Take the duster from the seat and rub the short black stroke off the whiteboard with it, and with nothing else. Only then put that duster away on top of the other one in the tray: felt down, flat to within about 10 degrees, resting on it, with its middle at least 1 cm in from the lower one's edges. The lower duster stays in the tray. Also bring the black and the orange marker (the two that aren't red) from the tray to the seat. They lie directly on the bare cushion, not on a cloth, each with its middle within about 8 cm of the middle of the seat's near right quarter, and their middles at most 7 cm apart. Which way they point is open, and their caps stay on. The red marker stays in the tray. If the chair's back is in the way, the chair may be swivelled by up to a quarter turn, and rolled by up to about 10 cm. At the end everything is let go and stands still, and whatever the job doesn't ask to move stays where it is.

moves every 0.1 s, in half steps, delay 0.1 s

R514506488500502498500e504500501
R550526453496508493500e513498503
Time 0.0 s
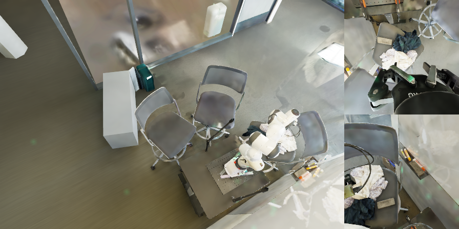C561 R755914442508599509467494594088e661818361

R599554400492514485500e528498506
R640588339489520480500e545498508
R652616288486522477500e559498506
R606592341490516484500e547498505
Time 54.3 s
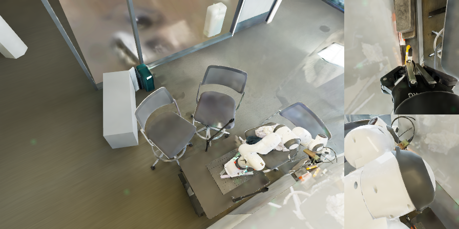C561 R839953359515587452472550582014e723843387

R504500501
R504500501
R504500501
R504500501
R504500501
R504500501
R504500501
R504500501
R504500501
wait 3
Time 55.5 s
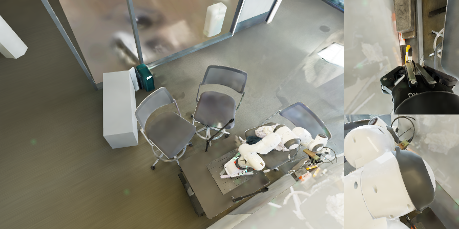C561 R839953359515587452472550582014e722843387

hold
R478500518502502500490
R453498536
R434498549504500501490
R414506554509498504490
R405512550514498505490
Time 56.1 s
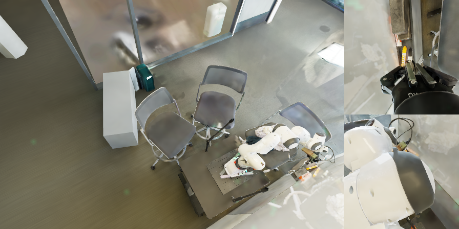C561 R834954365515587453472549582014e719841388

R405516541515498504490
R403526534520498505490
R403532532525496508490
R403538532527496508490
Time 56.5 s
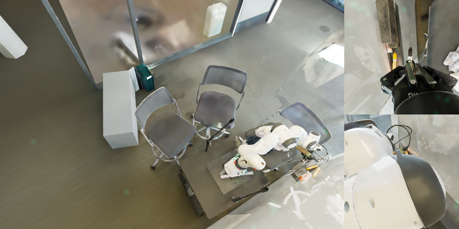C561 R822957370514590459469543585014e713835386

R403542534529496509490
R403544534529496509490
R405544533529496509490
R409546532525496508490
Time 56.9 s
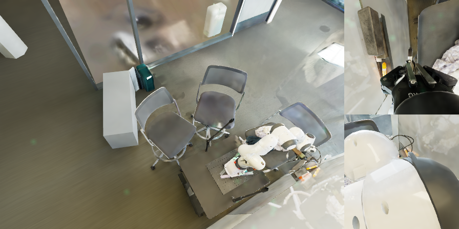C561 R810965375511595470467532589014e710832383

R411546532522496507490
R413546533520496505490
R415550533515498504490
R419552532511500503490
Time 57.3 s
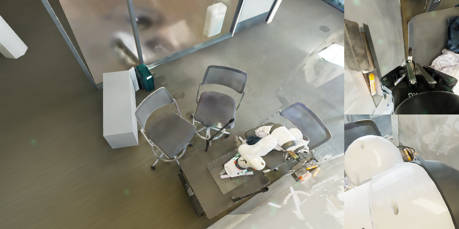C561 R798973380509597477464525590014e708830381

R421552531509500504490
R424552535507502502490
R424554535504504501490
R428558534
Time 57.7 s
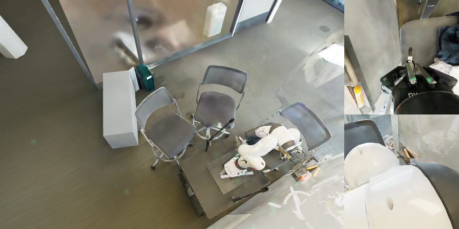C561 R786981385508598480463521590014e707830383

R429562531
R433566529
R434566526
R455568519
